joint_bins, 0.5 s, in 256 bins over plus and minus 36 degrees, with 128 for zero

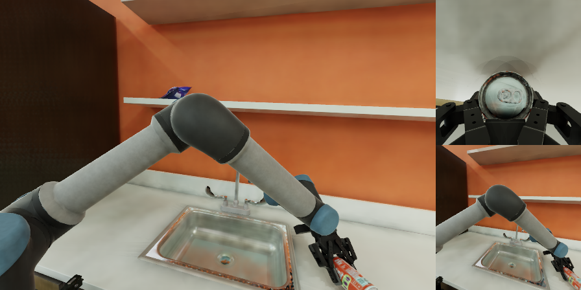R joints -234 -35 72 -123 -138 -85, 405 -634 34, -62 -40 -67, 55 -84 0, 54. Camera -131 -408 459, 95 28 -17, 29 -95 5

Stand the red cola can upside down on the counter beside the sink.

128 130 128 126 127 128 231
